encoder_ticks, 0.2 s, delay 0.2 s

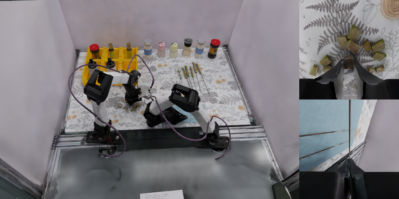R joints 76 124 70 -88 44 61, 135 -156 46, 54 -72 -43, 27 -34 90, 1. L joints -28 94 54 -43 13 64, 243 167 16, -1 -25 -97, -100 3 0, 16. Camera -593 17 1155, 61 3 -79, 4 -100 0
2916,3460,2841,1049,2544,2743,1,1729,3122,2664,1554,2201,2772,16

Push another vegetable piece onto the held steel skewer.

2916,3460,2841,1049,2544,2743,0,1727,3123,2668,1550,2202,2776,13
